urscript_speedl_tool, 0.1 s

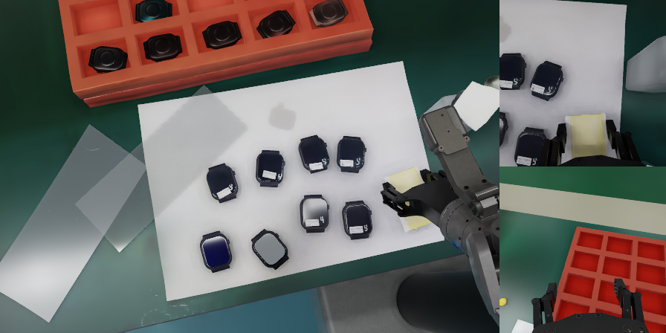R 636 557 489, -40 58 71, 88 2 48, 72. L 233 728 138, -16 87 47, 95 -1 33, 52. Camera 768, 1 98 22, 100 -1 0

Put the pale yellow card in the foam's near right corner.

speedl(in_tool([0.000, 0.000, 0.000, 0.00, 0.00, 0.00]), a=5) # right
rq_move(0) # right
speedl(in_tool([-0.037, 0.008, 0.045, -0.03, -0.03, -0.08]), a=5) # left
rq_move(89) # left
